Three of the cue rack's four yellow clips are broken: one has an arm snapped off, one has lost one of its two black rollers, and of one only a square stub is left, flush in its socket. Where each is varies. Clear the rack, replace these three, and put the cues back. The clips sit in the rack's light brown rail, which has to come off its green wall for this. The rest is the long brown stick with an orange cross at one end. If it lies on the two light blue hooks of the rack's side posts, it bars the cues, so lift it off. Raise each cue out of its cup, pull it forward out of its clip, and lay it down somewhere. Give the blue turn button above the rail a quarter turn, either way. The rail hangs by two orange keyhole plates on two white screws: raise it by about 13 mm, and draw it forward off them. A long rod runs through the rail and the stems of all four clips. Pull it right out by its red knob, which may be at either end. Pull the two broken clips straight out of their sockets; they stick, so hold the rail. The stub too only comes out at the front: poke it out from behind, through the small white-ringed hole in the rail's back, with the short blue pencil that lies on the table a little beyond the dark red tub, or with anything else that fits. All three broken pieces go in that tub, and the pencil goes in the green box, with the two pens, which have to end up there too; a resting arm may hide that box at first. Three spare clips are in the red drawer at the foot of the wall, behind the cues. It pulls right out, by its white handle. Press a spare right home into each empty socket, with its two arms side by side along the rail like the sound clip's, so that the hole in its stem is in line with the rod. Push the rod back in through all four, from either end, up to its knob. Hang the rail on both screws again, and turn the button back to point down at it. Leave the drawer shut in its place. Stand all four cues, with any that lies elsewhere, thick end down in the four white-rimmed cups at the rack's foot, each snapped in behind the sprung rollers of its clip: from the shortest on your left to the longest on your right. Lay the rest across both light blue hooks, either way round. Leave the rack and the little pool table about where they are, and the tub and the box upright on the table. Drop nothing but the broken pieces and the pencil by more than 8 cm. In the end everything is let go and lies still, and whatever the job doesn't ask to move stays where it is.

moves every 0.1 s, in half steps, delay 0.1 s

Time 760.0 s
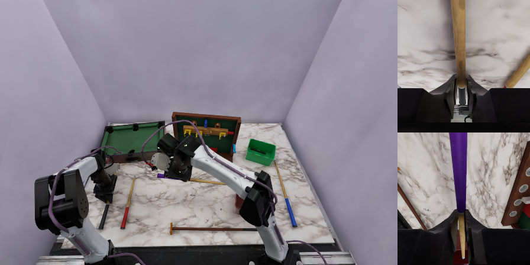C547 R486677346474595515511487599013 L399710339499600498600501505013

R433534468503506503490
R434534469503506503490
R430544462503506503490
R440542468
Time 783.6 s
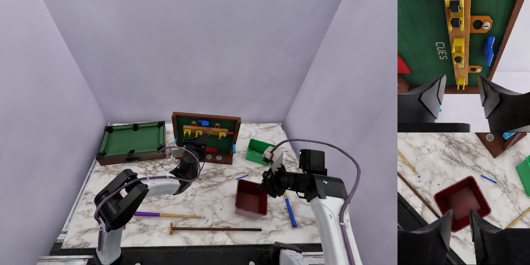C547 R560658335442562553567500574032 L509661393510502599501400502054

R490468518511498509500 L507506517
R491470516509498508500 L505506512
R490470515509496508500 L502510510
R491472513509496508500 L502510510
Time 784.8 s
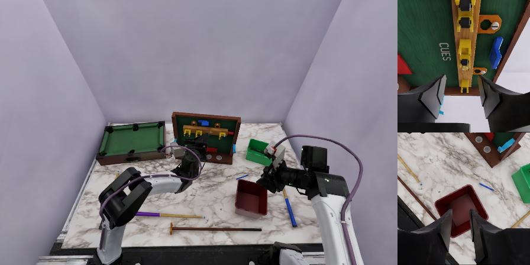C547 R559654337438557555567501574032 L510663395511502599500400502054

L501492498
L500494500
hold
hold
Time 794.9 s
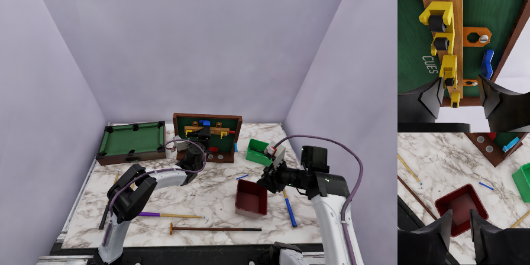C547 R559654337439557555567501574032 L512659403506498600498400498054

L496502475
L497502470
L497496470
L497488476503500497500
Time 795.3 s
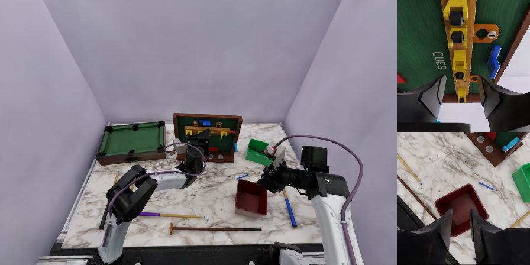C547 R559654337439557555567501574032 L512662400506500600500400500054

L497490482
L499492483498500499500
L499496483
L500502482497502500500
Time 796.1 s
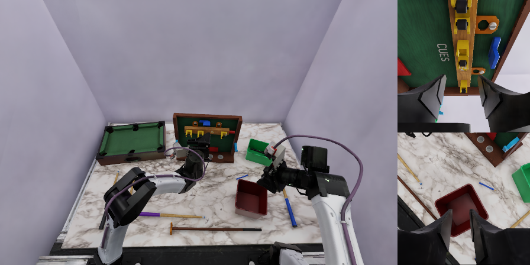C547 R559654337439557555567501574032 L512663395507500600501400500054

L498496496
L498496496
L500494497
L500496497
hold
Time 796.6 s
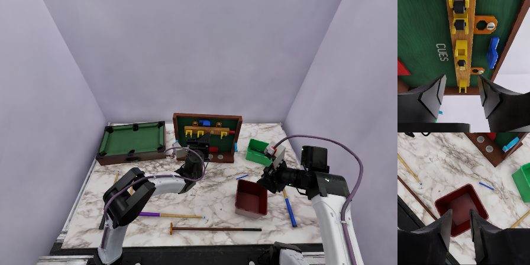C547 R559654337439557555567501574032 L512662395507500600500400500054

hold
L500506500
L500506500
L500506500
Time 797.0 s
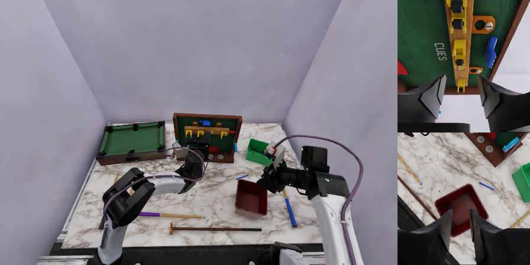C547 R559654337439557555567501574032 L512662395507500600499400500054

L502506501
L502506501
L502504501
hold
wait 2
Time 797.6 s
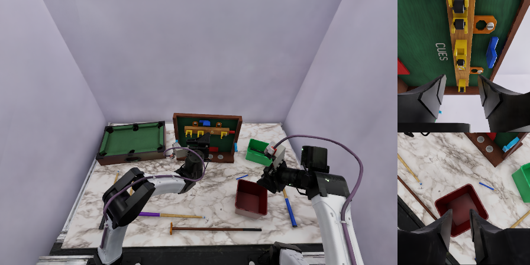C547 R559654337439557555567501574032 L512662395507501600499400501054

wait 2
L505506515499504502500
L510512530496506505500
L511510542496504505500
L513506549
L506518545
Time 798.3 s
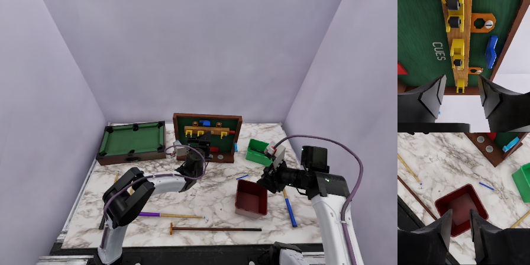C547 R559654337439557555567501574032 L513660397508501600500400501054

L503528540
L504530535496502505500
L507522535
L505516534500500500500
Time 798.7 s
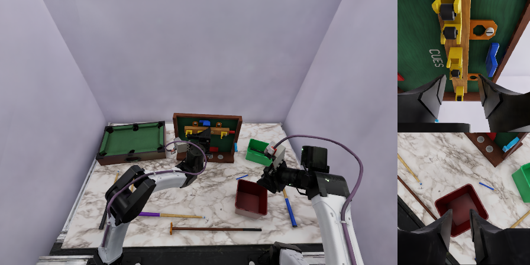C547 R559654337439557555567501574032 L513661401507501600500400501054

L502514534
L499514534503500500500
L499514531
L499516526
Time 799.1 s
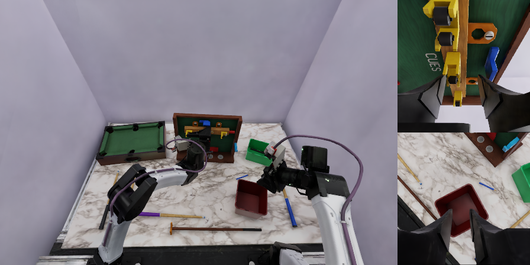C547 R559654337439557555567501574032 L513660403507501600500400501054

L501514520
L504510517
L504510517
L504510517
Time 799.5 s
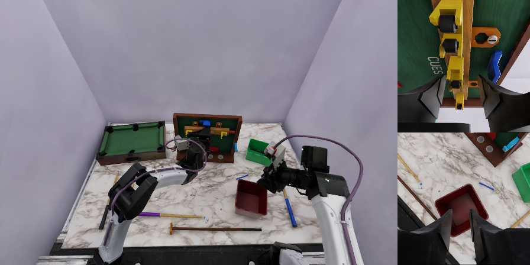C547 R559654337439557555567501574032 L513661404507501600500400501054

L502508513
L501504508
L500496503
L502490501
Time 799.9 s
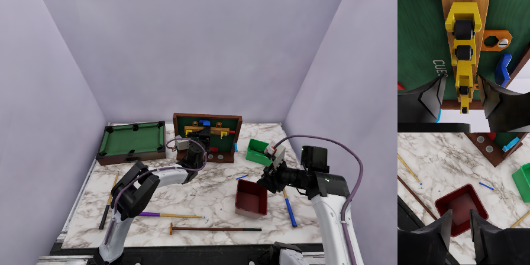C547 R559654337439557555567501574032 L513663406507501600500400501054

L500492500
hold
hold
hold
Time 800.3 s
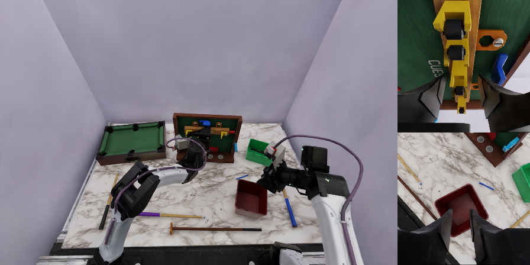C547 R559654337439557555567501574032 L513662406508500600500400500054

hold
L500500500496498502500
L499500502493498505500
L499492502493498505490
L499486502495498503490
L495482496497498500492
L494476492501498498500
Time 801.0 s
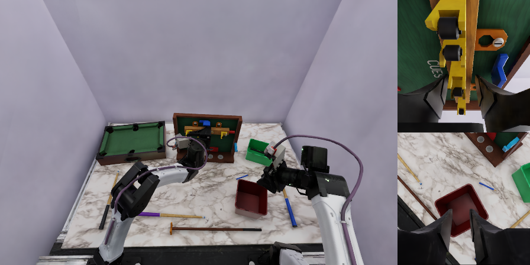C547 R559654337439557555567501574032 L514662407508501600501400501045

L495476490
L495478490
L495478490
L494476492
L494476492
L495476490
L495478490
L494480492
L493488496
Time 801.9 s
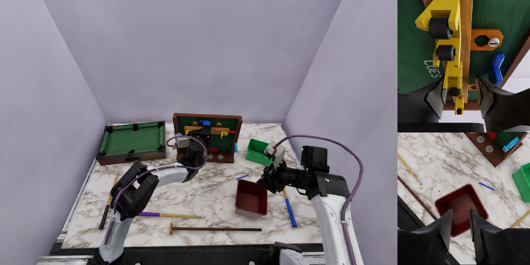C547 R559654337439557555567501574032 L514660407508501600501400501045

L494492498
L496492499
L496492499
L497492497
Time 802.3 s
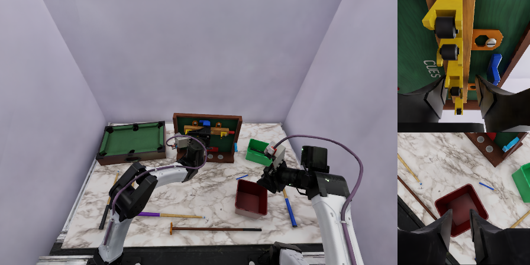C547 R559654337439557555567501574032 L513660406507502600502400502045

L498492499
L498490499
L499492502
L500492500
L500492500
L500492500
L500492500
L500492500
L500492500
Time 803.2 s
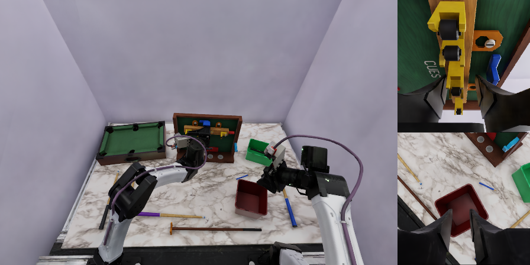C547 R559654337439557555567501574032 L513660406507502600502400502045

L500492500
L500494500
L502494501
L502496501
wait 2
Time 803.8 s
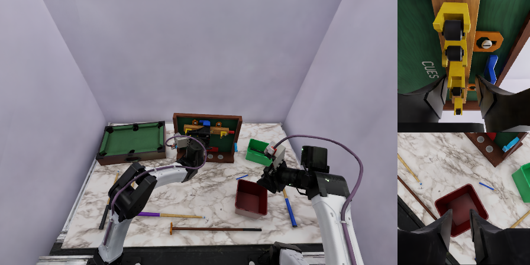C547 R559654337439557555567501574032 L512659406506501600501400501045

L503500500498502499460
L503500500498502499460
L503500500498502499466
L503500500500502500468
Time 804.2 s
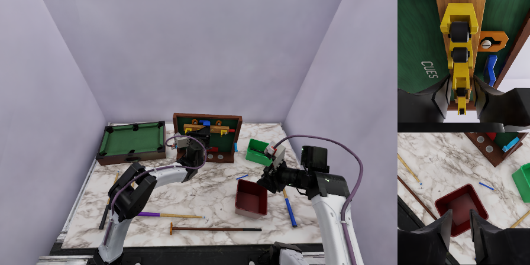C547 R559654337439557555567501574032 L512659406506501600501400501032

L503500500500502500468
L503500500500502500468
L503502500
L505502497
L508504497
L508504497
L508504491499502502490
L508504485
L507504483499504502490
L506506478
L504508474
L504508474496504502490
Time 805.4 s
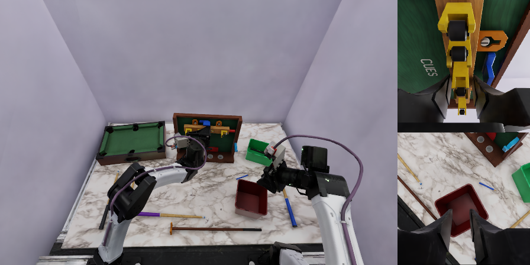C547 R559654337439557555567501574032 L513658405507501600501400501032

L504510480
L505514486
L505522491496502505490
L505530491495502506490
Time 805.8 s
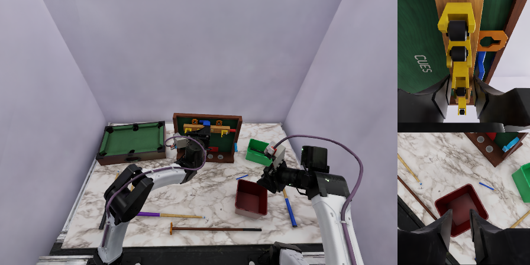C547 R559654337439557555567501574032 L513656403508500600499400500032

L505530494495502506490
L504522495
L504512498
L502510501
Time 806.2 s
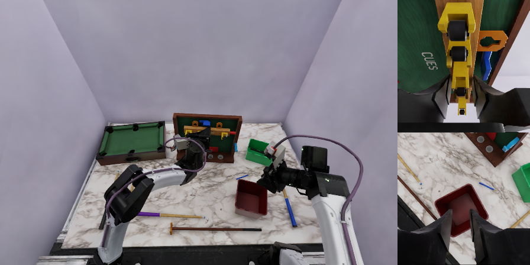C547 R559654337439557555567501574032 L513658402508501600501400501032

L502508501
L502508501
L502508501
L502508501
L502508501
L502508501
L502506501
L500506500
L502506501
L502504501
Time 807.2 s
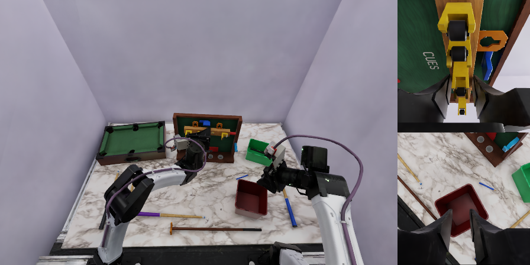C547 R559654337439557555567501574032 L513659402509502600501400502032

L500504500
L500504500
L500504500
L500504500
L499504502
hold
L500504500
L495498493497498503490
R500502500 L491492486495498506490
L487480478495498506490
L484460473
L481432467
L479410466505498494490
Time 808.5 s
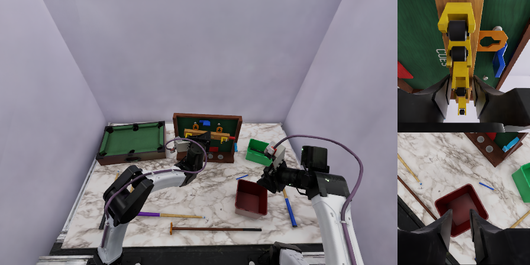C547 R559654337439557555567501574032 L513662400509508599506400507032

L479410466505500494490
L481424467503500497490
L485446466494506500490
L493460462490512502490
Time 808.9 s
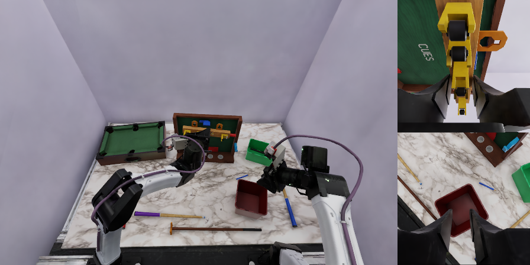C547 R559654337439557555567501574032 L512653395511506599505400506032

L495472451482522505490
L498476442476530506490
L495480424472540505490
L489480413469544502490
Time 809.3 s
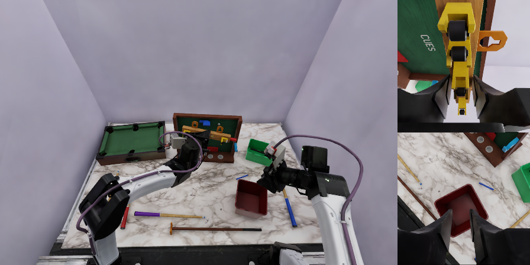C547 R559654337439557555567501574032 L512651389520515597511401514032

L481490403472548499490
L475498401476548497490
L477504424483536495490
L472506438490526494490
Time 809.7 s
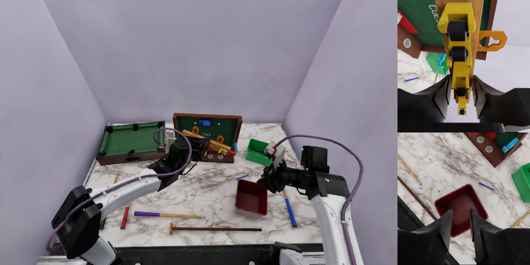C547 R559654337439557555567501574032 L510650375541528587516404523032

L470504450498518493490
L465510458501512493490
L464502468505508491490
R474490509500510503500 L472490481509504489490
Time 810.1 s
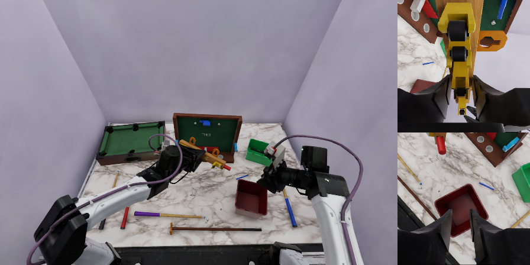C547 R559654337439557555567501574032 L505658366549536580520407529032

R446480519502518507500 L479484487509504489490
R445478521502520507500 L486474495511502491490
R437478517503514505500 L489472498511500491490
R439484518503510503500 L487474499511500491490
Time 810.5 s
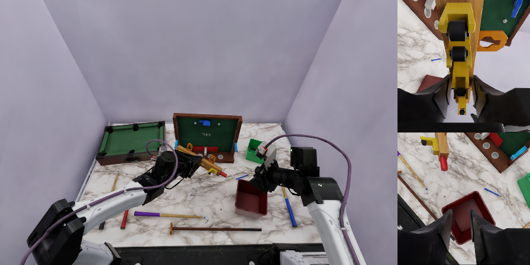C547 R551653337438556555567501574032 L502663363551538577521407531032

R427494513503502500500 L484480497509500492490
R438494510 L487478499509500492490
R457500507501498498500 L490480496509502492490
R467506501500492497500 L492484491509506492490
